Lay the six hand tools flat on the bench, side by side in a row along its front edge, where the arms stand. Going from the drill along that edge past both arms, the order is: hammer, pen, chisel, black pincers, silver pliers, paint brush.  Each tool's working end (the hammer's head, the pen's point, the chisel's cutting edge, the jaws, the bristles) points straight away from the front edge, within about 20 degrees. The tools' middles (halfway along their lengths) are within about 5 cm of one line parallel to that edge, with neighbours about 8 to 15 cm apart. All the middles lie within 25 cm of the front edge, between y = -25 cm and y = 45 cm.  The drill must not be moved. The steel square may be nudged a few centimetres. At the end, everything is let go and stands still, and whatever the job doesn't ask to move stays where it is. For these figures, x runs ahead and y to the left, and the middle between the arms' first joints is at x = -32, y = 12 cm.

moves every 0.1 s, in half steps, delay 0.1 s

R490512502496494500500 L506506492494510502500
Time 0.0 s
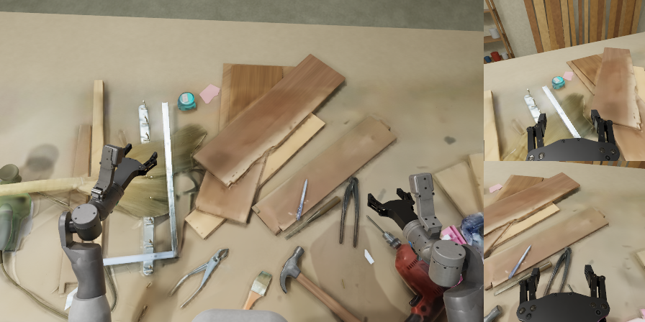C562 R593733349484556581598500519072e624723222 L433736382533527591594500466072e414755251

R478524504492486498500 L512510486488520504500
R472534508490482496500e530432514 L512514482486526508500
R470538510490480496500e532420520 L516514478484530510500
R470546506488480494500 L516516476482532512500
R468544506488480494500 L514516478484532512500
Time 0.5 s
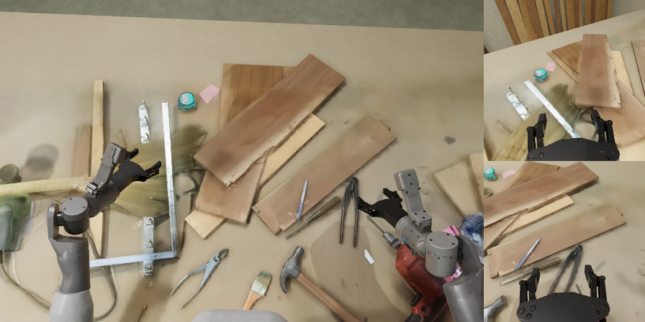C562 R586741350474562574595501533072e628712226 L438739377550539578584499447072e404747253

R468540510488480492500 L514516478484532514500
R468536512490480492500 L514516478484532514500
R464532514490478496500 L514514478486532516500
R464534512490478496500 L514516480488532516500
R466534514492480494500 L516516480488532516500
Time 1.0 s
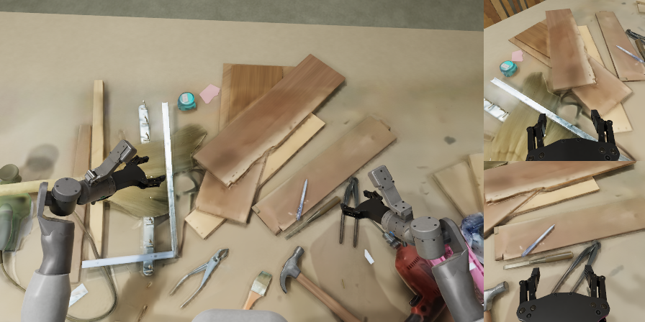C562 R578752352465571561586500550072e629711237 L443744370564555554565499424072e392733259

R464534512490480494500 L514516480488530518500
R472528508490476494500 L514514478490530518500e482442532
R482520508490474492500e494484548 L516512478492532518500e486442532
R498512508490472490500 L512516478492532520500
R508502506490470488500 L516514480494532520500
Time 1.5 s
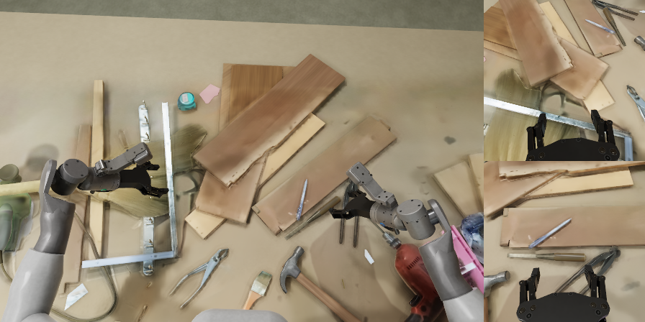C562 R571760353458579545573501568072e626712248 L447748363566569528540499408072e389719268

R516498506490470486500 L518512480496532518500
R516496506492470486500 L518514478496534520500
R514496506492468486500 L512514478496532522500e496410532
R514498504492468486500 L510514480498532522500
R516498504494468486500 L508514480500532522500
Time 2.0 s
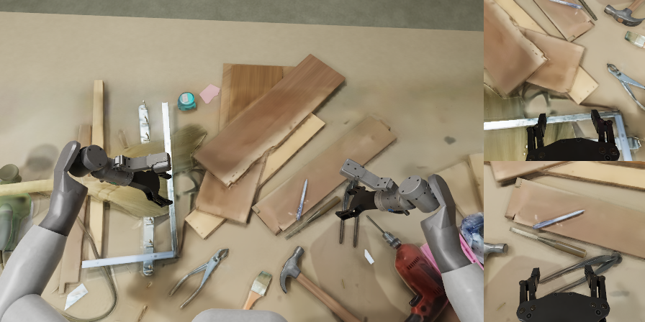C562 R574761352458587524550500587072e623706260 L452753356559580506511499401072e389705276

R516498504494468484500 L514514478500532522500
R516500504494468484500e484460542 L516512478502532522500
R514498504496468484500e486446540 L516512478502534522500
R522498504498470480500 L518514476502534522500
R516496502498472482500 L516512478504532520500
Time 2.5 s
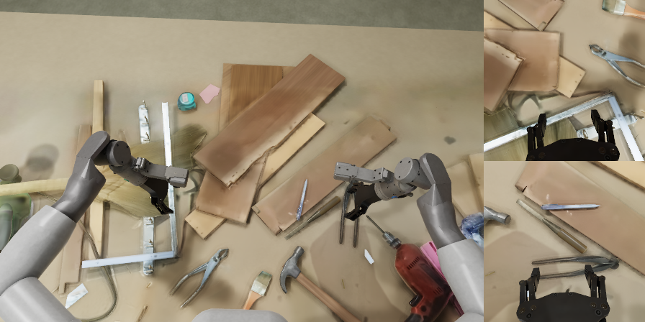C562 R578762352466594508522500597072e619699269 L455757351543590492482500402072e393690283

R510496502498482490500 L510508484504520512500
R510496504500488492500 L508506488504516510500
R508500502500490494500 L510508488504518510500e514470510
R506500500500492494500 L512506488504518508500e516464510
R506498500500492496500e494472508 L506504490502514510500
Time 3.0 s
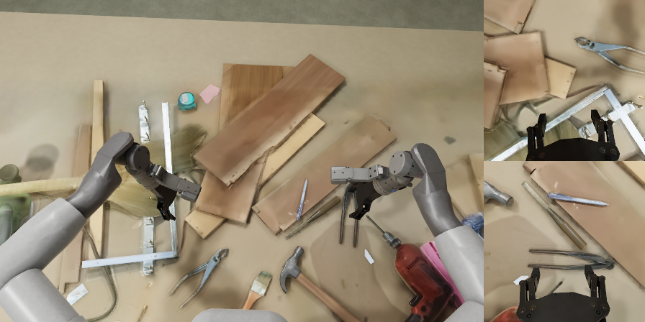C562 R580762352473596503508500600072e617691274 L458759347532594488466500406072e396684286

Re494472506 L508506490502514508500
R508498504 L510506490504516508500
R504498502 L508506490504514508500e514468506
L506502494502508504500e512470504
Re498488502
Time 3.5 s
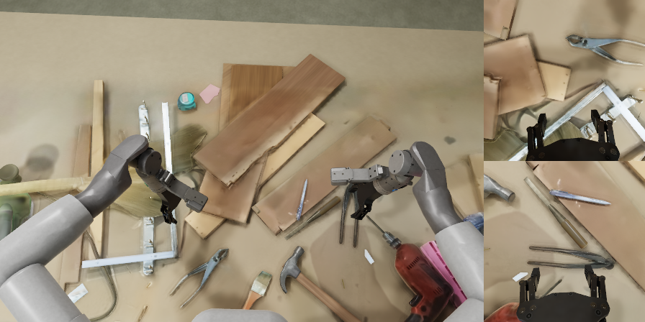C562 R580762352474597501505500600072e616687275 L460761344524596487454499411072e399679288

Re498488502
hold
hold
hold
hold
hold
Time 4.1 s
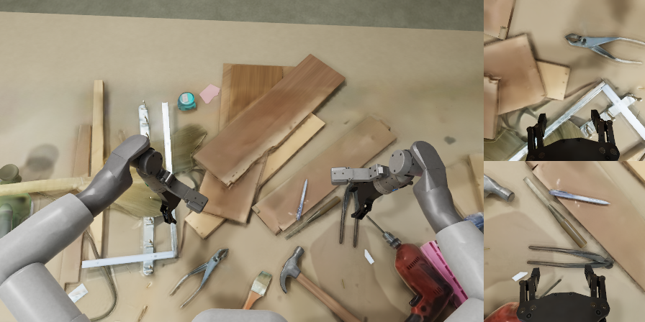C562 R581762352474597501505500600072e616686275 L460761344523596487453499412072e400677288

hold
hold
R502506504500490496492 L504504492502512502484
R506510510500478492492 L508508484502522504484
R508514512500468490494 L512512478502532504489
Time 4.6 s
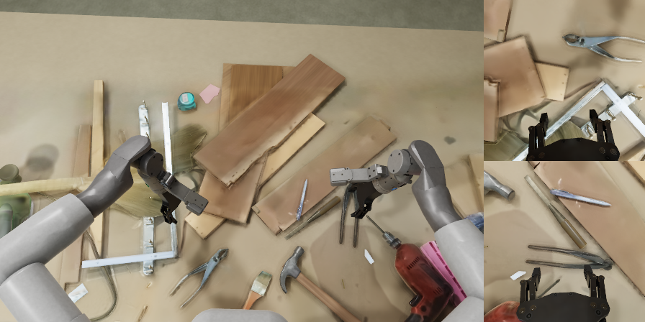C562 R580763353476597500499499600068e615686276 L460761343522597487449500414063e400677288

R510516514500464488500e466482534 L514514476504536506500e520472510
R510520514500464488500e464480534 L514516474504538506500e524466510
R516514518502464486500 L510512476504538506500
R514514518504466486500 L510514476504538506500
R510516516504464488500 L514514476504538504500
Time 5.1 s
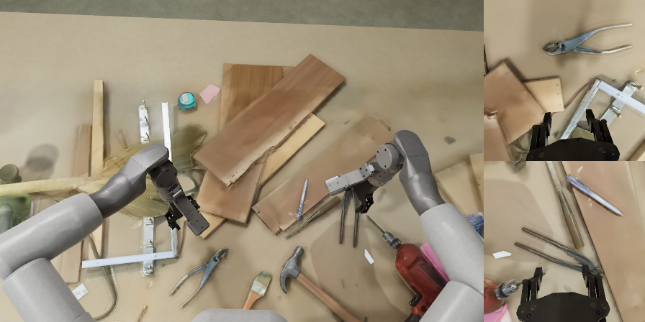C562 R582766356485599496470500595064e608683283 L463764338514598484426500433057e404673290

R510520514504464490500 L514514474504538504500e520476506
R512522514504464490500e474484518 L514514474506538504500e522472504
R510520512506464490500e476478516 L510512476506540504500
R516512516508464488500 L512514476506538504500
R514514516508464490500 L514514476506538502500
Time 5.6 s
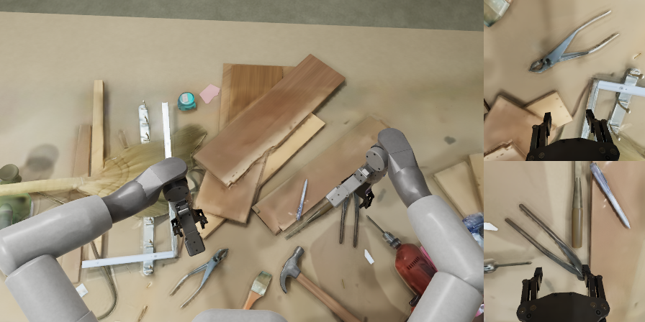C562 R585771361497600498437499578064e601681288 L467768331505599486406500465057e408669291

R508516514506464490500 L516514472506540502500
R510518514508464492500 L514514474506538502500
R510520514508464494500 L516514474504538500500
R510520510508464494500e500498500 L518514474506538500500
R508520510508464494500 L518514474506538500500
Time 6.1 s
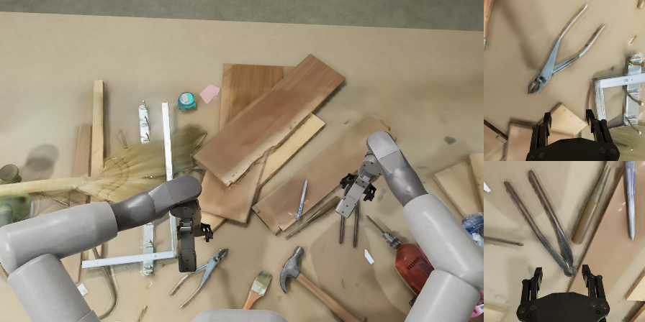C562 R587774366503600507415499552064e600681289 L470771326500600491400500499057e409669292

R508516510508464494500 L518514472504538500500
R508516512510464496500 L516514474504538498500
R508516508508470498500 L518514472506540498500
R508514504506478498500 L518514472506538498500
R504510500502488498500 L518514472504538496500
